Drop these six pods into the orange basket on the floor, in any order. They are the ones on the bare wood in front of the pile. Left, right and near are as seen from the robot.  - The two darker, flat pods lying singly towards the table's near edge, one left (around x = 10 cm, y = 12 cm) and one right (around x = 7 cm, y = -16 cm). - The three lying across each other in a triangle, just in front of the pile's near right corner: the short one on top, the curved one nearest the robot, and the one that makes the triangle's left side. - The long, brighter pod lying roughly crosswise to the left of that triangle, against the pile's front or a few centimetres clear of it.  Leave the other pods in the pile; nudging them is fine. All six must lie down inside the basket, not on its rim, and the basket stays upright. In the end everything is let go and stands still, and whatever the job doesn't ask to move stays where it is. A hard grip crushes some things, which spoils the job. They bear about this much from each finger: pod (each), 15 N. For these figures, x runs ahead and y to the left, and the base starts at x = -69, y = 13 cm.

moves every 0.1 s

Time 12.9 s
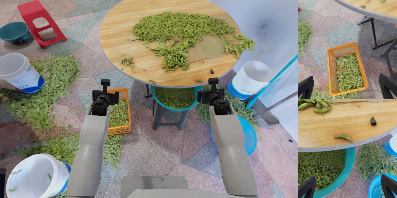C561 R589675359509560580599486499089e580646208 L447679360493562578599516496089e452646209 E500562

B505499498
B510498494
B514497492
B518497491
B519496491
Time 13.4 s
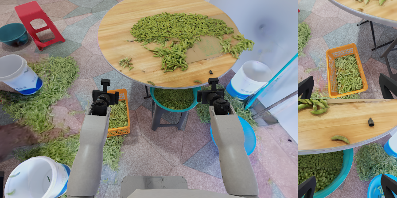C562 R588682362507560580599486501089e581653210 L446685360492562578599516498089e453652208 E500562

B520496490
B520496490
B520495490
B519495490
B519495491
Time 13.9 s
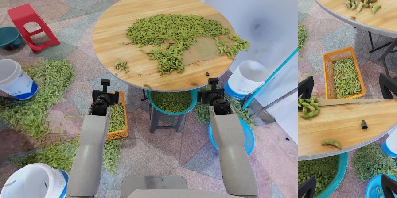C561 R583682361509560580599486499089e573652209 L441685361493562578599516496089e445652210 E500562

B519496491
B519496491
B520496490
B520496490
B520495490
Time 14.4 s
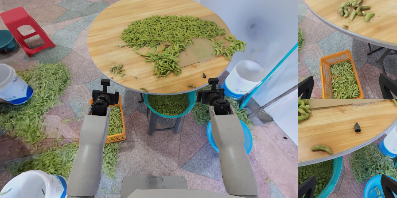C561 R586677360509560580599486499089e576648208 L444681361494562578599516496089e448648210 E500562

B520495490
B520495490
B519495490
B519496490
B519496491
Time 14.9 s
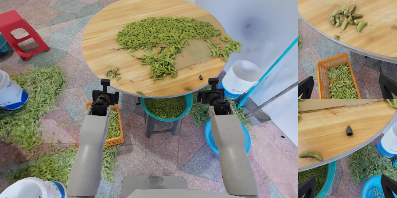C561 R589678364509560580599486500089e580649212 L447682364493562578599516497089e452649212 E500562

B519496491
B520496491
B520495490
B520495490
B520495490
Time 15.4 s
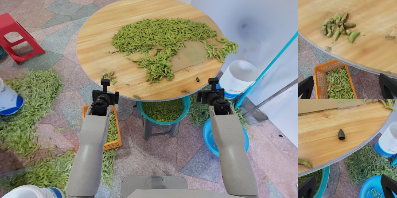C561 R587678361509560580599486498089e576648210 L445681362494562578599516495089e448648211 E500562

B520496490
B520496490
B520496490
B519496491
B519496491
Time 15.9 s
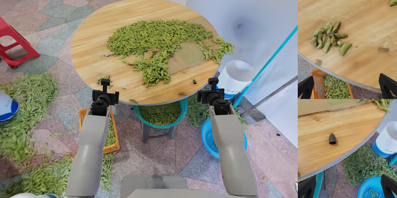C562 R583680362508560580599486500089e575651210 L441684361492562578599516497089e447651209 E500562

B519496491
B520495490
B520495490
B520495490
B520496490
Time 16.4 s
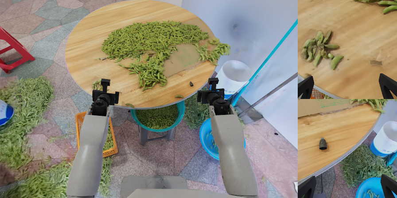C561 R586679362509560580599486500089e577650210 L444683362493562578599516497089e449650210 E500562

B520496490
B520496490
B520496490
B519495491
B519495491
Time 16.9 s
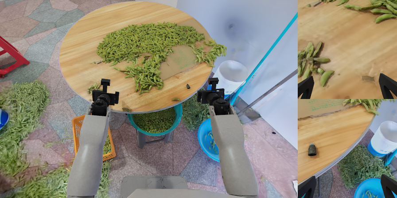C562 R585683362509560580599486499089e576654210 L443687362493562578599516496089e447654211 E500562

B519495490
B520496490
B520496490
B520496491
B520496491
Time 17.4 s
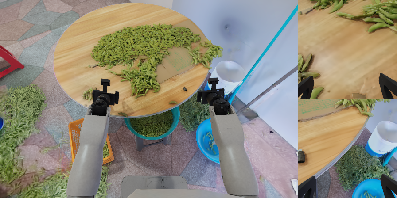C561 R585680368508560580599486500089e577651216 L443683366492562578599516497089e448650215 E500562

B520496490
B520496490
B520496490
B520496490
B520496491
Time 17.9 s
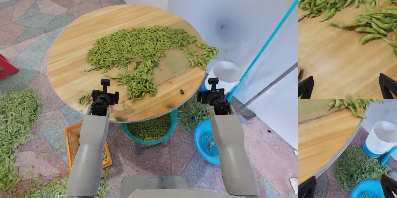C561 R584679364508560580599486500089e576649212 L442682362492562578599516497089e448649211 E500562

B519496491
B519495490
B519495490
B520495490
B520496490
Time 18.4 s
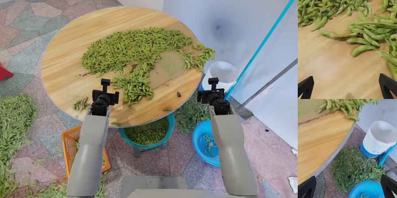C562 R581681359508560580599486500089e573652207 L439685357493562578599516497089e445652206 E500562

B520496491
B520496491
B515497493
B510498496
B506499498
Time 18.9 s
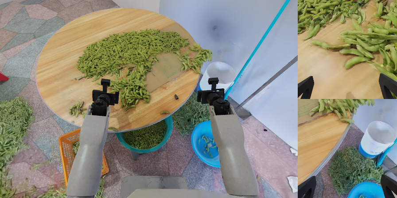C561 R587680365508560580599486500089e579651213 L445683363492562578599516497089e451651212 E500562

hold
hold
hold
hold
L501500494500500500460
L503501488500500500460
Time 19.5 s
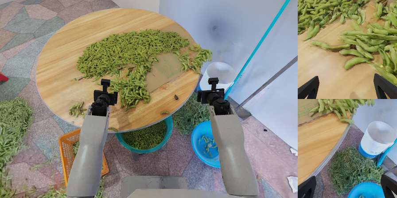C561 R587680365508560580599486500089e579651213 L445683362492562578599516497065e449650211 E500562

L506503476494511501460
L508505467489522501476
L503503464485532505492e409478491
L495501463482537507500e390466503
L499502460479544510500e378453518
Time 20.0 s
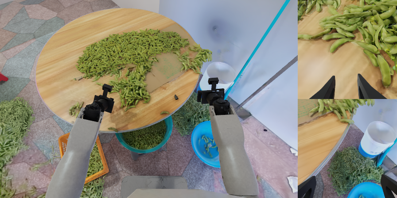C561 R587680365508560580599486500089e579651213 L449685352512571569594515468030e431646207 E500562

L506502456476552512500e371439532
L503502452474558516500e368427546
L499502447472563520500e370416558
L495503441470568525500e375409568
L487504436470572530500e385405574
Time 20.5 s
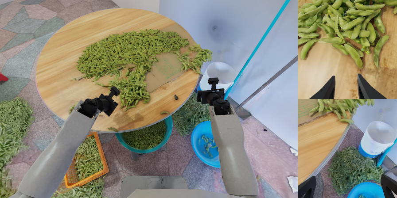C561 R587680365508560580599486500089e579651213 L458685346531581550571515431030e408636215 E500562

L482505431470575535500e397406576
L475507426471577540500e411409575
L467507423474576545500e425415569
L462506421478576548500e439424562
L460510420481568546500e451436547
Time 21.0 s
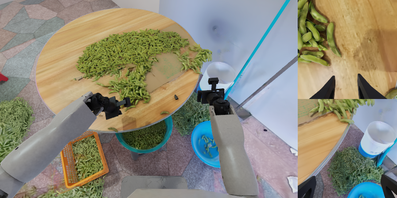C561 R587680365508560580599486500089e579651213 L465687332529594518516514402030e391621231 E500562

L461512423485560543500e461447534
L461513439489544534500e471461522
L467511461494528523500e481474512
L479502489499511510500e491487505
L492496506
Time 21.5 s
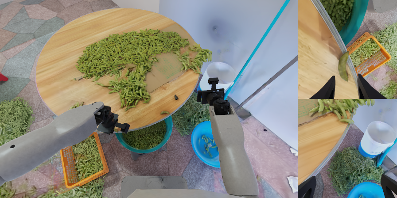C561 R587680365508560580599486500089e579651213 L455692312500600499469499405030e382610237 E500562

L500496506
L501499502
hold
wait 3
L501506500
L501512500500499501500
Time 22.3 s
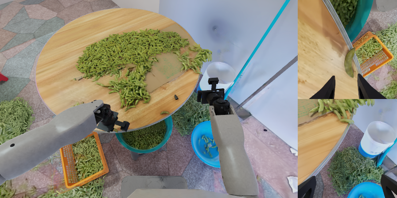C561 R587680365508560580599486500089e579651213 L455692314500600501469501405030e382610238 E500562

L501514499
L502512498
L500510498
L499510498
L499509497499499500500
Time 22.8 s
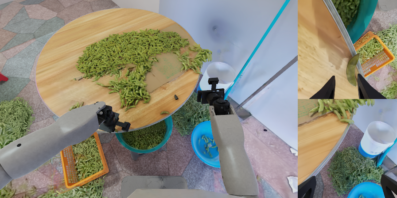C561 R587680365508560580599486500089e579651213 L455696315499600501470501405030e384612238 E500562

L501509497
L501508497
L500506497
L500504497
L500502498499500500481
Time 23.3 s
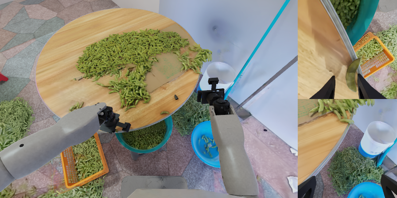C561 R587680365508560580599486500089e579651213 L455699315500600501470501405026e385613238 E500562

L500502498500500500481
L500501498500500500491
L499501498
L499502498
L499501498
L500501498
L500501498
L500501498
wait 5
L500492499
L500483499
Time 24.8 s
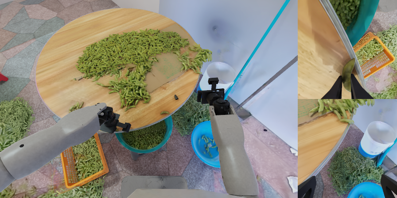C561 R587680365508560580599486500089e579651213 L456698314500600500470500405012e384612238 E500562

L493467500
L485454507
L458462511
L438475516503499501500
L424492509
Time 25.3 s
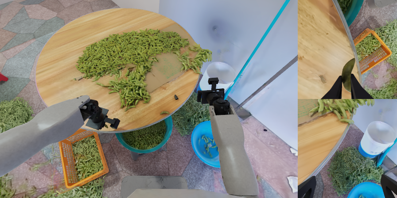C561 R587680365508560580599486500089e579651213 L441684315501600501469501405012e374600234 E500562

L423501504
L427504497
L428502494
L429501489
L429501486
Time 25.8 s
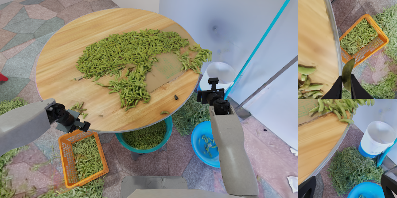C561 R587680365508560580599486500089e579651213 L408688311501600500469500405012e364583225 E500562

L427501483
L429500483
L435500484
L439500486
L457499490
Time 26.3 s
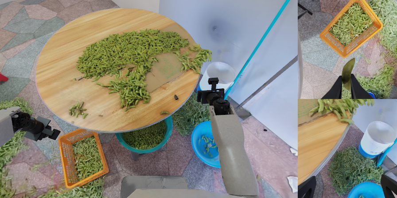C561 R587680365508560580599486500089e579651213 L375689302499600500470499405012e358568219 E500562

L472498495
L491497502
L499497505
L501497505
L501497505
L501497504
L500498503
L500499502
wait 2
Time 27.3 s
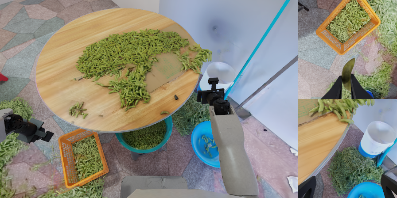C561 R587680365508560580599486500089e579651213 L371689300499600499470499405012e358565218 E500562

L500499501500500500512
L500498501500500500512
L510498505500501500507
L520498508500503500500
L541497517500506499500
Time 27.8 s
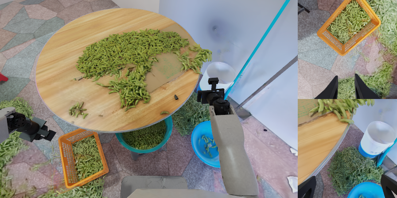C561 R587680365508560580599486500089e579651213 L375688302499600499468498405023e359568219 E500562

L557495524500509499500
L570493532501513499500
L576492534501515498500
L577491535502515498500
L576490535502516498500
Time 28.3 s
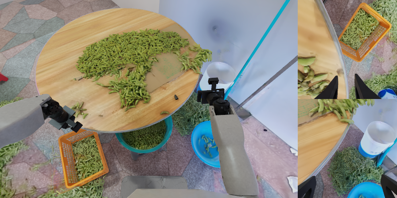C561 R587680365508560580599486500089e579651213 L407685316499600499447498415023e365585228 E500562

L573491533501517499500
L547494523501511499500
L548494522501511498500
L528495513500508500500e515520512
L538493521501509500500e522526519
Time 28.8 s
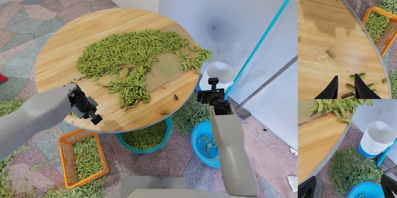C561 R587680365508560580599486500089e579651213 L430681327500600500431499428023e375599239 E500562

L533497514501507500500
L549497518500511500500
L561494525500515500500
L572489535501517499500
L584487540502517498500e551525552
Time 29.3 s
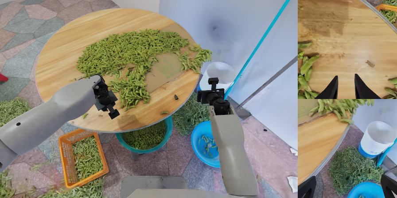C561 R587680365508560580599486500089e579651213 L455679337499600499417499444023e389610252 E500562

L584486539501516499500e554519554
L585486540501515499500e558514556
L585486540501513500500e562510556
L583496539502509500500e565508551
L581507537502505500500e569508546
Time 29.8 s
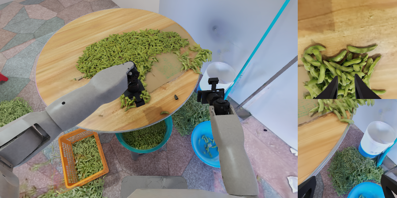C561 R587680365508560580599486500089e579651213 L487676351500600500409500459023e411616272 E500562

L558518526e552506531
L536524515e534505518
L513521505
L497518501
L491516502
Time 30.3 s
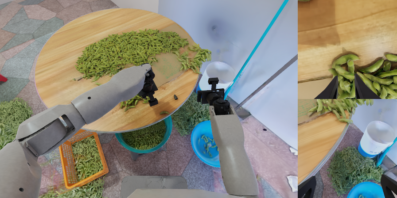C561 R587680365508560580599486500089e579651213 L500686356500600500408501461023e424618279 E500562

L496513499
L499508498
L499504499
L499502499
L499502499
L499502499
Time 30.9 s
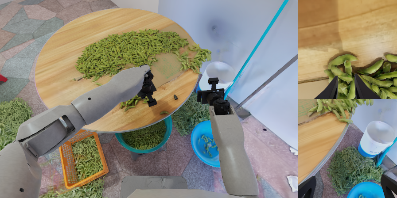C561 R587680365508560580599486500089e579651213 L499688357500600501408500461023e424618279 E500562

hold
hold
hold
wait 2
L500506500
L500511500
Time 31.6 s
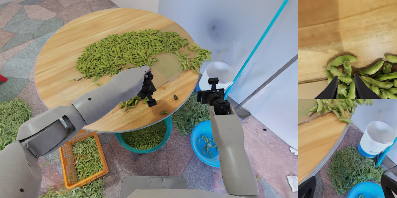C561 R587680365508560580599486500089e579651213 L498689357500600501408500460023e424619279 E500562

L500513499
L501511497
L502508498
L502507500
L501507500
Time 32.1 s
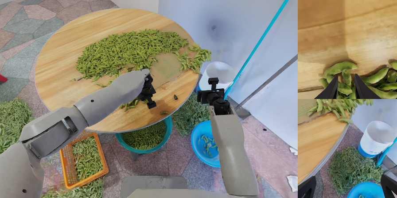C561 R587680365508560580599486500089e579651213 L498694357500600501408500460023e426620278 E500562

L501507499
L501505499
L501503499
L502500499
hold
hold
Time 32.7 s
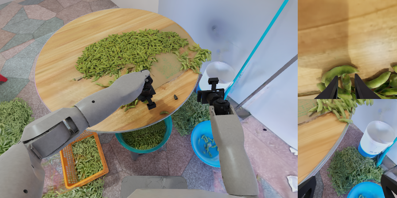C561 R587680365508560580599486500089e579651213 L498696356500600501408500460023e426620278 E500562

L501500500500500500486
L501500500500501500486
L502499497500501500494
L503499494
L503500491
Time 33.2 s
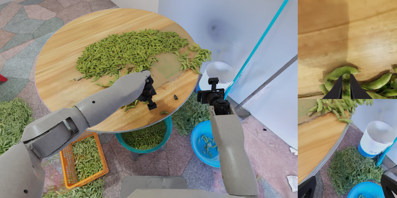C561 R587680365508560580599486500089e579651213 L500695355500600501408500461011e426621277 E500562

L504500488
L504499486
L504499486
L502495487
L502491489
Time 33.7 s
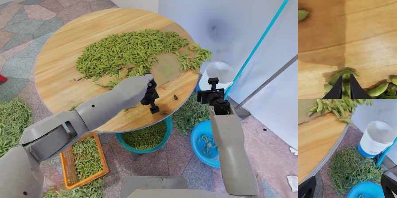C561 R587680365508560580599486500089e579651213 L503694349500600501408500462011e425622276 E500562

L501484493
L500479495
L499479498
L499480501
L499487503
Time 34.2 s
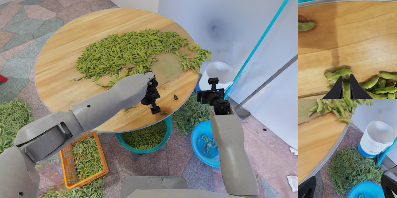C561 R587680365508560580599486500089e579651213 L503686346499600500407500462011e422620275 E500562

L499493502e496493505
L499498501e496494505
L497497503
L499497502
L499498502
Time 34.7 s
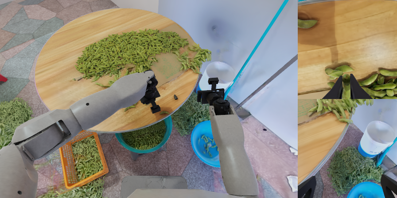C561 R587680365508560580599486500089e579651213 L503685347499600500408499462011e421619276 E500562

hold
hold
hold
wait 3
L492500496
L483500492500499500500
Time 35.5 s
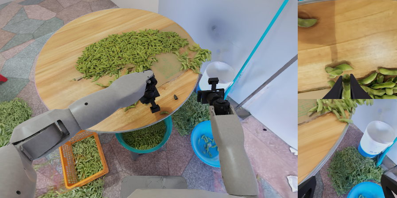C561 R587680365508560580599486500089e579651213 L502684347500600501408500462011e419618275 E500562

L464502483499498500500
L451506476499497501500
L436507470499496501500
L429507466499495501500e442480462
L429505465499495501500e443476461
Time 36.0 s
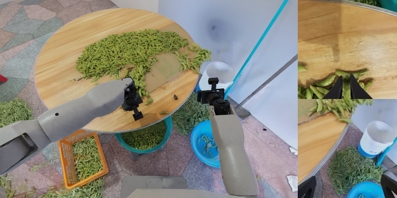C561 R587680365508560580599486500089e579651213 L479685336501600500410501457011e400613264 E500562

L447503474500496501500e459481470
L445504473499496501500e461480467
L461504480
L458504478499497501500
L471502483
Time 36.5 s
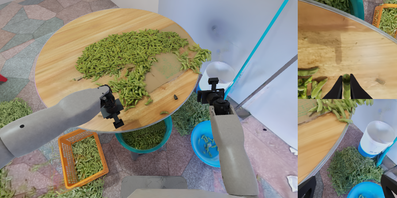C561 R587680365508560580599486500089e579651213 L458686326501600501412501452011e384605251 E500562

L463502477499498500500
L468503482
L455504478499497502500
L467502483
L461503477499497501500
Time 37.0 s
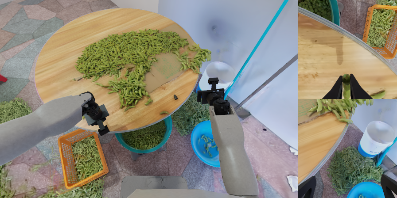C561 R587680365508560580599486500089e579651213 L441687319500600501415501448011e373595241 E500562

L469503483
L458503477499497501500
L468502483
L458503476499497500500
L468502482
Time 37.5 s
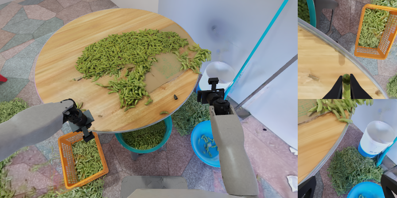C561 R587680365508560580599486500089e579651213 L424687311501600501418501443011e366585232 E500562

L457503475498497501500
L468502482499498501500
L457503475499496501500
L442503470499496501500
L430503463498495501500
